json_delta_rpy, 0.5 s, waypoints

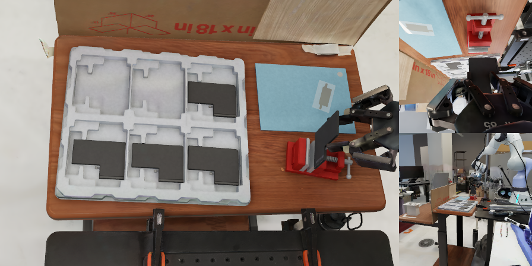R 451 -176 117, 14 74 -66, -98 22 3, 43. Camera 148 200 851, 38 -19 -91, -9 -98 16

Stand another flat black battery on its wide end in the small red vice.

{"arm": {"position": {"x": 0.6, "y": -3.2, "z": -10.7}, "rotation": {"roll": -0.4, "pitch": -0.6, "yaw": 0.3}, "grip": 0.04}}
